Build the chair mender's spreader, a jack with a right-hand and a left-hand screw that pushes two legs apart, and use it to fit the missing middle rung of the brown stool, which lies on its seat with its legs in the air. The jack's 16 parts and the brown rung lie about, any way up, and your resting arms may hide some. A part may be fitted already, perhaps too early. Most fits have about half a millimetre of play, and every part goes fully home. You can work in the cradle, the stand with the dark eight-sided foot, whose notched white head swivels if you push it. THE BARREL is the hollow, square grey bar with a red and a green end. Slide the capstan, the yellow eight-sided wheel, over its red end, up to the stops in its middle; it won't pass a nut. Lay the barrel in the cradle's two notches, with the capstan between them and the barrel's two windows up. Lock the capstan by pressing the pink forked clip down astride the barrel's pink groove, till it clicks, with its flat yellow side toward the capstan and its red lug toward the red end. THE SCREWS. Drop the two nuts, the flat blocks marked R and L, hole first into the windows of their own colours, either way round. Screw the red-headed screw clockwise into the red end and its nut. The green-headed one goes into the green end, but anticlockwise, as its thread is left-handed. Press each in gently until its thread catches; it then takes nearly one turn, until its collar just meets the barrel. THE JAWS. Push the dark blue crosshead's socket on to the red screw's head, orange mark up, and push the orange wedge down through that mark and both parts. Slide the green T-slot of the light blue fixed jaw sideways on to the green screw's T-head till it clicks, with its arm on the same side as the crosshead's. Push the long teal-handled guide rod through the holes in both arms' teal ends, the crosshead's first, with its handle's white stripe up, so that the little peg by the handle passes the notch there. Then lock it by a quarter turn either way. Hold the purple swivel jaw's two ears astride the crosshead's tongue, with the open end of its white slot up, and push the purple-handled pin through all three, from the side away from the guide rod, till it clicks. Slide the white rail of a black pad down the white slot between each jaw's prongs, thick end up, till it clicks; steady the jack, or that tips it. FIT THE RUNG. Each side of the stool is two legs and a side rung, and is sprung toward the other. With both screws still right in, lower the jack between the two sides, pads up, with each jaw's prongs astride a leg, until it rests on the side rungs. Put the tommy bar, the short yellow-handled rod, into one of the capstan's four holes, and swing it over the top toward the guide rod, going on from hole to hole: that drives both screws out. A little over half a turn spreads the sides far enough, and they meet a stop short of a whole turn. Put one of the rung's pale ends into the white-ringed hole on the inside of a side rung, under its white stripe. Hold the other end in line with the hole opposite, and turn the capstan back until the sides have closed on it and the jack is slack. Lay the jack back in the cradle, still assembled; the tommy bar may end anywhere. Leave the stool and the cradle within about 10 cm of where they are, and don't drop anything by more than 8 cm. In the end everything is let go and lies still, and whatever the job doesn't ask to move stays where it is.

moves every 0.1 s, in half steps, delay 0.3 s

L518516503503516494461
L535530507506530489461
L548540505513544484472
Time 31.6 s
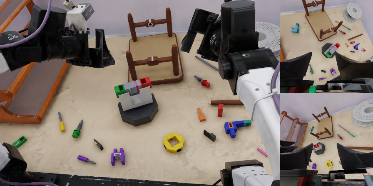C547 R524607392486532594589545498089 L453616401549555568586485451089

L556530506520552479500
L560512503527556474500
L561498501532558471500
L554490496536560470500
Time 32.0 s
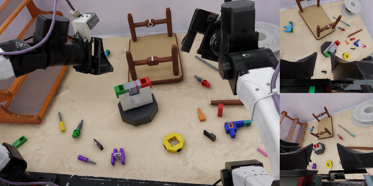C547 R524607392486532594589545498089 L455625400557555561580483442050

L547488490540560471500
L537484485542556473500
L532480479542552473500
L526474482539544477500
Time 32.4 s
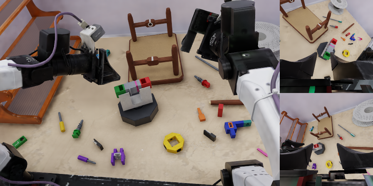C547 R524607392486532594589545498089 L460632399574546549562481424050

L521472486535538478500
L515474486532532481500
L511478484530528483500
L507484483527528487500
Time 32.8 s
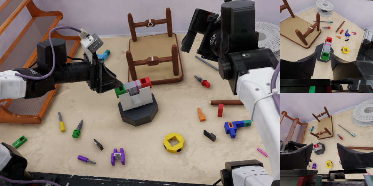C547 R524607392486532594589545498089 L463634396587533537543486411050

L507484485525524486500
L508480491520518489500
L507482495516512491500
L506482499511508494500
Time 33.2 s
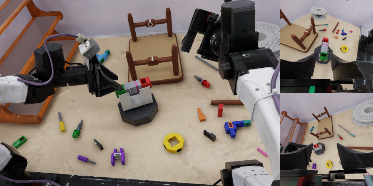C547 R524607392486532594589545498089 L464634393592525529532492406050

L504486501509506494500
L502490500509506496500
L502490500509506496500
L502492502507504497500
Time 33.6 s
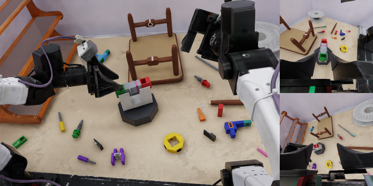C547 R524607392486532594589545498089 L464633393594522526527495404050

L502496502
L500498500
hold
hold
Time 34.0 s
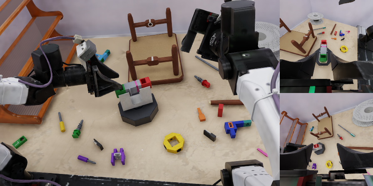C547 R524607392486532594589545498089 L464632393595519524525498403050

hold
L498514502502500500500
L497524504504500499500
L497530506506500499500
L499520504
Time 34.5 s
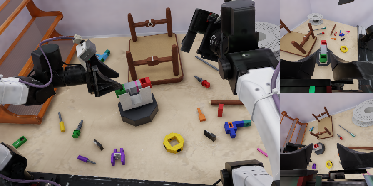C547 R524607392486532594589545498089 L464631393595519524525498403050

L501508504507500497500
L503502505507500497500
L502508502
L502516502
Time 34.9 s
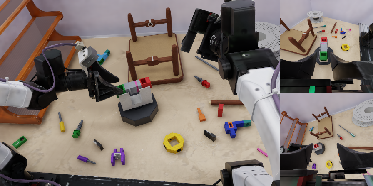C547 R524607392486532594589545498089 L464637393595519524525499403050

L502518500
L502512502
L502506502
hold
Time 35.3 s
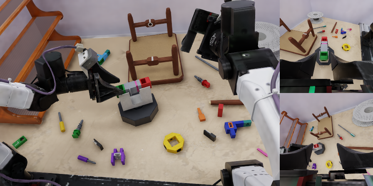C547 R524607392486532594589545498089 L464638393595518524525501403050

hold
hold
hold
L500502500500500500464
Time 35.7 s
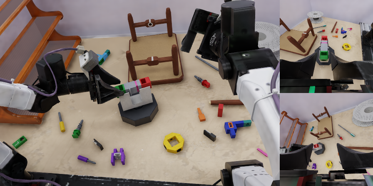C547 R524607392486532594589545498089 L464639393595518524525501403050

L500502500500500500464
L500502500500500500473
L499502504500498500487
L499502504500498500487
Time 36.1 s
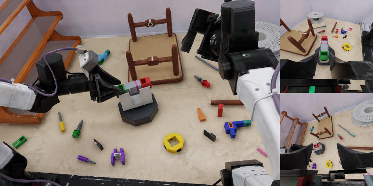C547 R524607392486532594589545498089 L464639393596517524524501403034

L497502504500498500487
hold
hold
hold
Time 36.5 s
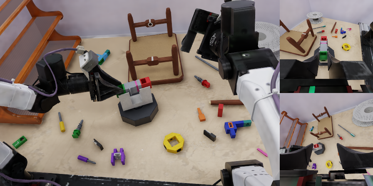C547 R524607392486532594589545498089 L464639393596517523523501403028

hold
L500484502
L500466500
L500448500
L500432500
L504434503
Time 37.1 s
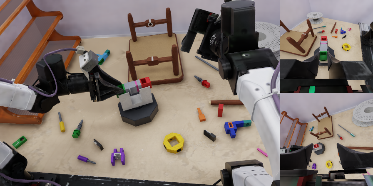C547 R524607392486532594589545498089 L464639393596517523523502403028

L506446501
L506458501505502497490
L506466501505504497490
L506464501505504497490
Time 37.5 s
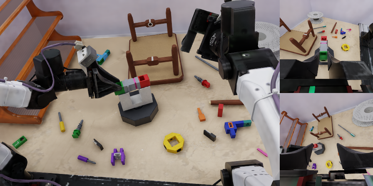C547 R524607392486532594589545498089 L463635393595519524525500403028

L506464501505504495490
L506466499505504495490
L507470497505504495490
L505480495505504497490
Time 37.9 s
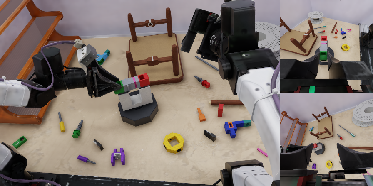C547 R524607392486532594589545498089 L463635393595520525525500403028

L505490495
L503498494
L503502496
L503502496
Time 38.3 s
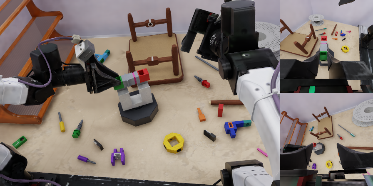C547 R524607392486532594589545498089 L464631394595518525525502403028

hold
hold
R484526497489502504494
R467552494476504508494
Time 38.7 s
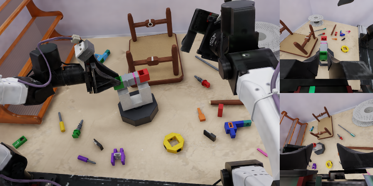C547 R524607392486532594589545498089 L464631393596517524524502403028

R461564493472506511495
R460580487464510510500
R467584482462518507500
R471584478462518505500
R473588473463520501500
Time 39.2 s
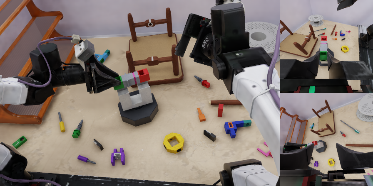C547 R518612391483539590588548496083 L464631393596517524524502403028

R478592467462524497500
R474592463463524493500
R480594456466524488500
R487592451469526482500
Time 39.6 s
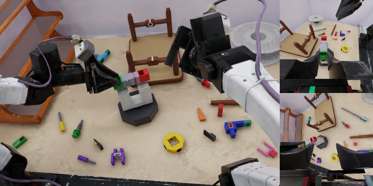C547 R511622388484553583586549485083 L464631393596517524524502403028

R492592446469528478500
R503566462479524482500
R510566459484524475500
R513566452487524469500
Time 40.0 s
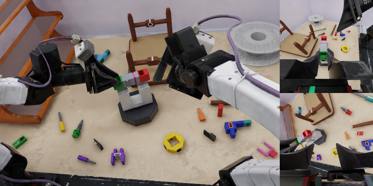C547 R504634382491567574587542473083 L464631393596517524524502403028

R507572442488522463500
R512576435496522455500
R523570439505522450500
R531550453510520457500
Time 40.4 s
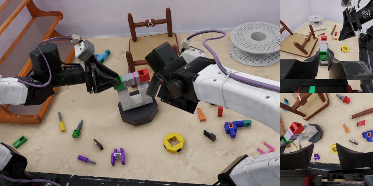C547 R499643375501573568588532465083 L464631393596517524524502403028

R537536464520516459500
R540524473526512460500
R535522474528508460500
R534520480527504464500
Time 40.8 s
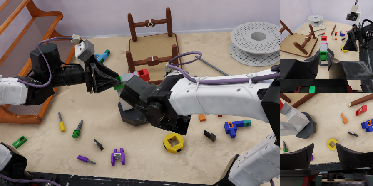C547 R496654366515574566591515462083 L464631393596517524524502403028

R538514491526504470500
R537508497525502476500
R531506500524500478500
R527506499522498480500
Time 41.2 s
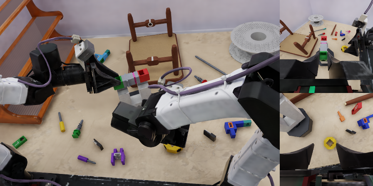C547 R496659361524566572593507463083 L464631393595517524524502403028

R525506498520498479500
R523504498522498482500
R520500502519500483500
R522496504515500484500
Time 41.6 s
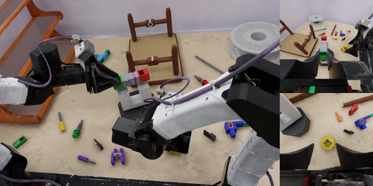C547 R498661359527559576593504464083 L464631394595517524524502403028

R521492508513500486500
R523488508512500488500
R521490506510500488500
R523490506510500488500
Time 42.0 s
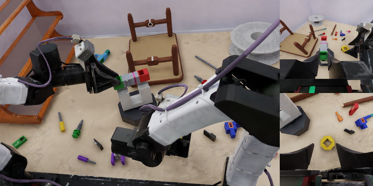C547 R497663358527556578594503465083 L464631394595517524524502403028

R520490504508500487500
R518492503506500489500
R512494500503500492500
R508498499
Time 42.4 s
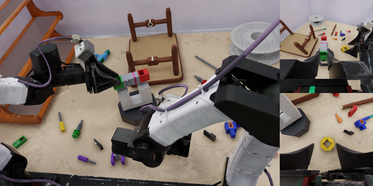C547 R498662359528553580593503465083 L464631394595517524524502403028

R504502499
hold
hold
hold
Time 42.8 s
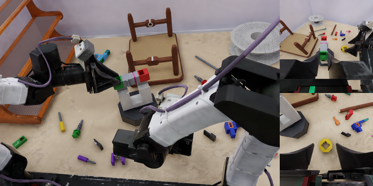C547 R500661360530550581594501465083 L464630394595517524524502403028

hold
R497518495
R497530493498498502500
R495532493
R490530498
R484524501501500508500
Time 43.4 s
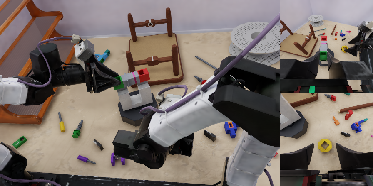C547 R501662359531550581594499465083 L464630394595517524524502403028

R484524501501500508500
R486518501499500508500
R486516501500500510500
R487516502500500510500
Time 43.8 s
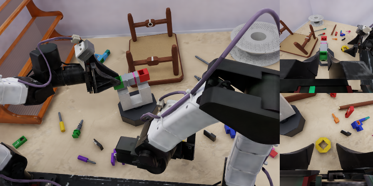C547 R502667358531550581594497466083 L464630394595517524524502403028

R489520502499500508500
R489520502499500506500
R487514502499500506500
R487508502499500506500
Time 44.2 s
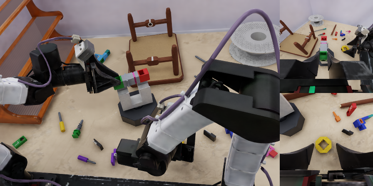C547 R501669358531550581594498466083 L464630394595517524524502403028

R489504502499500506500
R489504502499500506500
R492502501
R492502501
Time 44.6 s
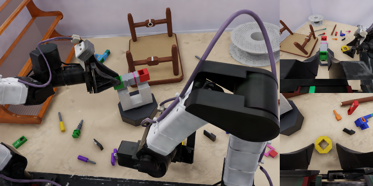C547 R501671358531550581594498466083 L464630394595517524524502403028

R494502501
R496502499
R496502499
hold
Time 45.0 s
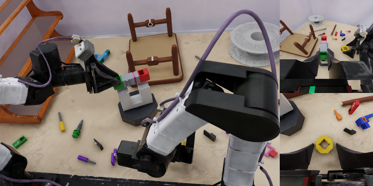C547 R500671359530550581594499466083 L464630394595517524524502403028

hold
R500502498496500499464
R500502498498500500464
R500502498498500500474
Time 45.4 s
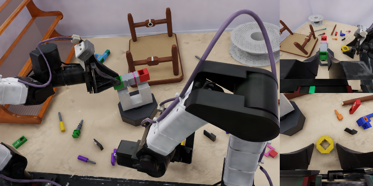C547 R500671359530550582594501466083 L464630394595517524524502403028

R498500500498500500488
R500500500498500500488
R500500500498500500488
R498484500
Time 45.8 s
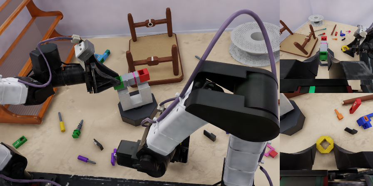C547 R500671359529550581594500466060 L464630394595517524524502403028

R498470500
R498454500500500500490
R498442502
R499452504
R504468503
R506482503
R502486502
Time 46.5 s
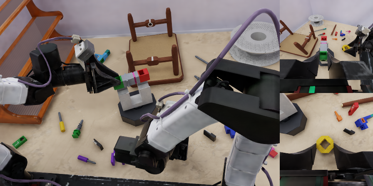C547 R499667358529552581594500466060 L464630394595517524524502403028

R499486504
R497486506
R497488506506500503490
R495488505506500503490
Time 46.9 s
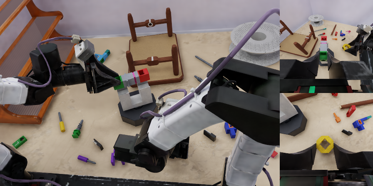C547 R500665358530552580594499466060 L464630394595517524524502403028

R497492504
R499494504
R501496504
R501496504
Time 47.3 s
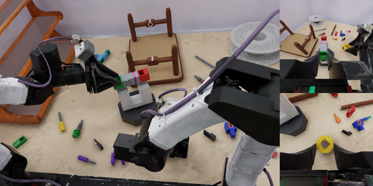C547 R500664358529552580594500466060 L464630394595517524524502403028

R501496504
R499498504
R500498502
hold
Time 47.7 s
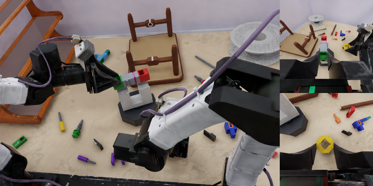C547 R500664358529551581594500466060 L464630394595517524524502403028

hold
hold
R503496494494502513490 L526488493491494506490
R506492491487502526490 L551476487483490513490
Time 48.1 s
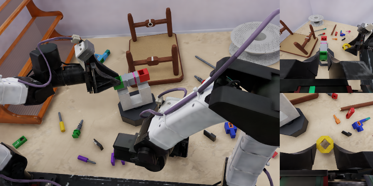C547 R500663359529550581594500466060 L464630394595517524524502403028

R504492489485500528490 L553472487483490515490
R513498486478498533490 L556458484482482519490
R513508484470494533490 L548466480479474527490
R519510487465492536490 L544478461477470536490
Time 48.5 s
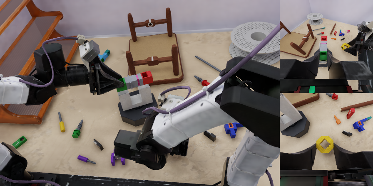C547 R500660359526551582593508465060 L468630391595521523524500403028

R510504490464490542490 L540480446479470539490
R503502494463484544490 L519508442484466544490
R499506496463480546490 L503534442489462547490
R494506497463476546490 L488538465493468539490
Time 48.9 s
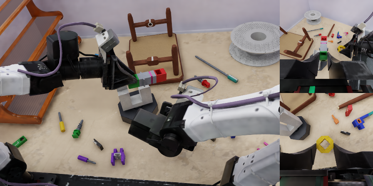C547 R504656360519561577589523460060 L479623385591531526529498404028

R486502497464472550490 L481526492495474526490
R477496502468468553490 L479502514498480512490
R470488507471468558490 L485484524502482502490
R463474515477466561490 L493476517500488498490
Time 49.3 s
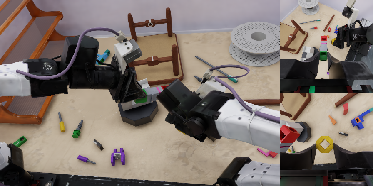C547 R511653362508573568580537452060 L483627372581550531536500407028

R459460525482466564490 L497474514500492498490
R458454529484466566490 L500476510500494498490
R462458528484468566490 L501482508
R462456528486470567490 L500494502
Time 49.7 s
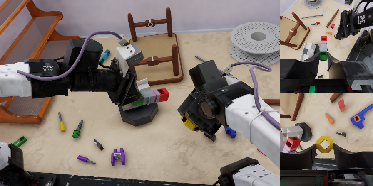C547 R515653365491581557570546445060 L481629374577553536541502409028

R464452528487472569490
R466446532491474570490
R467448535491476570490
R467450535491478570490
